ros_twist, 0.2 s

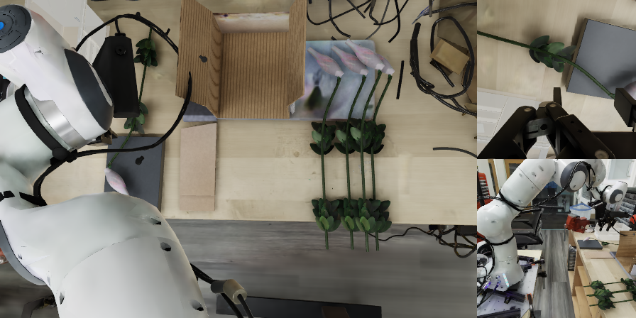R 632 361 144, -9 11 -99, -98 -18 7, 58. Camera 469 -8 865, 12 15 -98, 2 -99 -15

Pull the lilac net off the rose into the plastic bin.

twist: {linear: {x: -0.122, y: 0.008, z: -0.001}, angular: {x: 0.03, y: 0.39, z: -1.26}}
gripper: {position: 0.088}
